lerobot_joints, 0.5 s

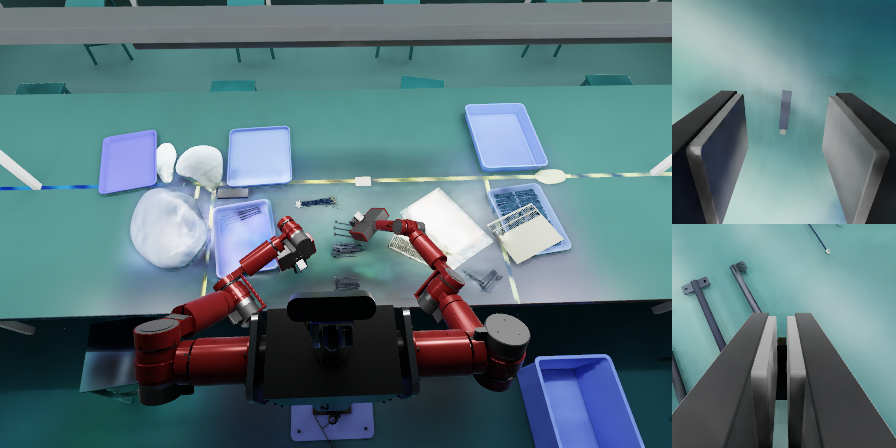R joints 150 -99 33 15 -101 33 -47, 600 -112 35, 47 52 -71, 75 -67 1, 4. L joints -124 -113 139 -59 -23 98 95, 406 114 43, -15 -9 -98, -50 87 0, 35. Camera -139 6 1376, 48 -3 -88, -4 -100 1
{"right_j1.pos": 150.5, "right_j2.pos": -98.8, "right_j3.pos": 33.0, "right_j4.pos": 15.3, "right_j5.pos": -100.5, "right_j6.pos": 33.4, "right_j7.pos": -46.9, "right_grip.pos": 5, "left_j1.pos": -124.4, "left_j2.pos": -112.7, "left_j3.pos": 139.0, "left_j4.pos": -58.8, "left_j5.pos": -22.8, "left_j6.pos": 98.2, "left_j7.pos": 95.3, "left_grip.pos": 44}

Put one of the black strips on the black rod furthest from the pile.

{"right_j1.pos": 150.6, "right_j2.pos": -100.6, "right_j3.pos": 35.2, "right_j4.pos": 10.8, "right_j5.pos": -98.4, "right_j6.pos": 32.5, "right_j7.pos": -52.1, "right_grip.pos": 4, "left_j1.pos": -124.4, "left_j2.pos": -112.7, "left_j3.pos": 139.0, "left_j4.pos": -58.8, "left_j5.pos": -22.8, "left_j6.pos": 98.2, "left_j7.pos": 95.3, "left_grip.pos": 44}
